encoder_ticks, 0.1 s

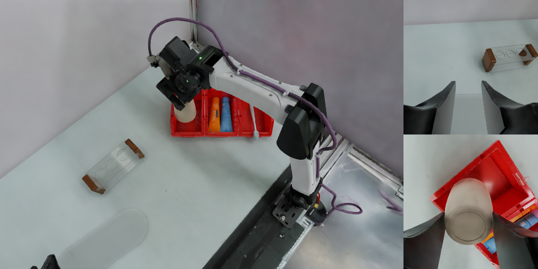R joints 6 117 110 -52 0 1, 481 -254 152, 51 4 -86, 9 -100 0, 60. L joints 1 56 37 9 14 -4, 351 271 241, 96 -23 -16, -21 -97 12, 35. Camera 153 -18 764, 29 -28 -91, -72 -70 -1
2114,3380,3294,1455,2053,2056,60,2054,2690,2474,2145,2207,2001,35

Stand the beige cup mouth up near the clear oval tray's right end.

2111,3391,3414,1328,2024,2065,20,2039,2711,2530,2101,2254,1932,35
